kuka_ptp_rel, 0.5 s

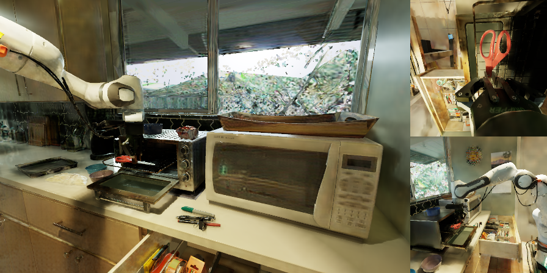R joints 28 20 -24 -92 7 110 88, 647 83 172, -2 -1 -100, 100 8 -3, 20. Camera 125 -546 410, 86 48 -17, 48 -88 0

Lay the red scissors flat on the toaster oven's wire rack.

PTP_REL {A1 0.03, A2 0.18, A3 0.01, A4 -0.37, A5 0.11, A6 0.47, A7 -0.04}
GRIP(0.0)
